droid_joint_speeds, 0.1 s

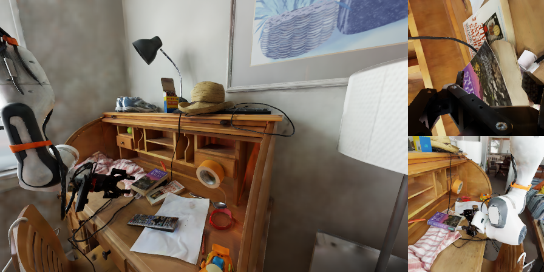R joints 15 27 2 -142 -136 117 90, 556 34 78, 85 -38 -35, -26 28 -93, 72. Camera 318 -598 435, 77 61 -19, 62 -79 1

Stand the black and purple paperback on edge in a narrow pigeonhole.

[-0.04, 0.09, -0.03, 0.15, -0.05, 0.08, -0.03, 0.18]
